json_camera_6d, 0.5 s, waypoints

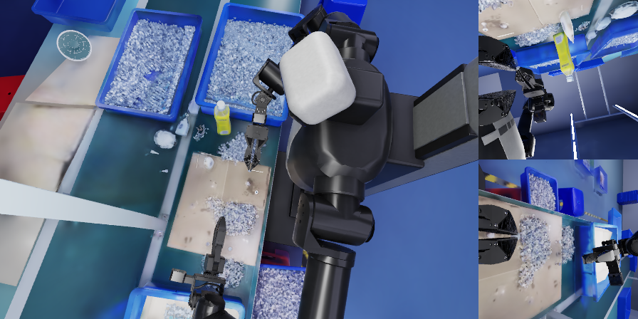R 42 30 937, -17 96 21, -98 -19 6, 2. L -59 207 833, 16 -94 29, 23 -25 -94, 28. Camera 1047, 0 -30 -95
{"right": {"position": [0.042, 0.030, 0.937], "rotation": [-0.095, 0.198, -0.976, -0.980, -0.191, 0.057], "gripper": 0.002}, "left": {"position": [-0.059, 0.207, 0.833], "rotation": [-0.959, -0.220, -0.176, 0.229, -0.246, -0.942], "gripper": 0.028}}

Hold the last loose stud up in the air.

{"right": {"position": [0.008, 0.080, 0.885], "rotation": [-0.046, -0.077, -0.996, -0.980, -0.188, 0.060], "gripper": 0.000}, "left": {"position": [-0.039, 0.181, 0.816], "rotation": [-0.996, 0.078, 0.042, -0.047, -0.067, -0.997], "gripper": 0.028}}
